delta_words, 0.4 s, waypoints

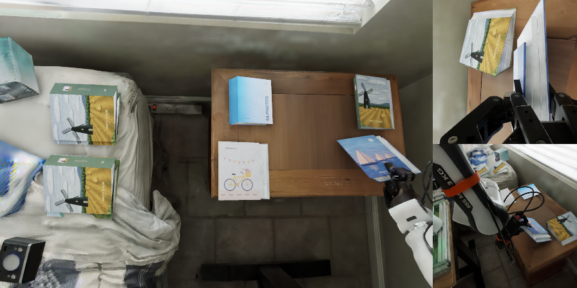R 565 794 58, 11 65 75, 9 74 -66, 26. Camera 876, 8 98 16, 100 -8 0

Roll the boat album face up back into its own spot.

R away 1 tipaway 0 close 26
